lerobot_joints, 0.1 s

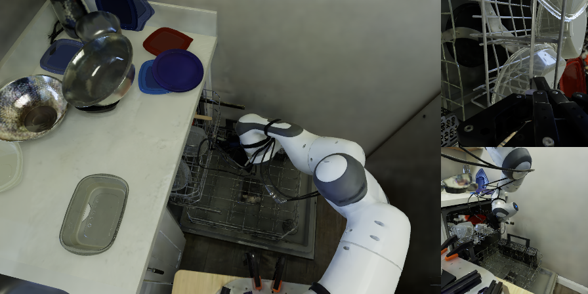R joints -24 82 44 -89 26 157 -32, 622 289 -254, 6 80 -60, 5 59 80, 0. Camera 88 197 825, 45 5 -89, 11 -99 0
{"j1.pos": -24.3, "j2.pos": 81.8, "j3.pos": 44.0, "j4.pos": -89.5, "j5.pos": 25.6, "j6.pos": 156.6, "j7.pos": -31.9, "grip.pos": 0}

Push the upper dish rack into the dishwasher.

{"j1.pos": -18.2, "j2.pos": 85.2, "j3.pos": 44.7, "j4.pos": -83.1, "j5.pos": 27.3, "j6.pos": 158.3, "j7.pos": -30.7, "grip.pos": 0}
